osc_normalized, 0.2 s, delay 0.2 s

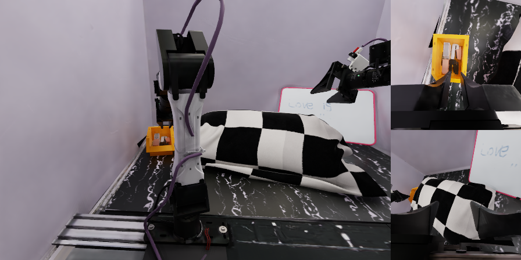R 403 -175 273, 88 35 -31, 21 -89 -40, 86. L 408 442 132, 70 24 -67, 29 -96 -5, 23. Camera -330 279 406, 93 5 -37, 5 -100 1

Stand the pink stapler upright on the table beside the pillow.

[0.000, 0.000, 0.000, 0.000, 0.000, 0.000, -1.00, -0.004, 0.047, -0.001, 0.019, 0.043, -0.003, 0.43]
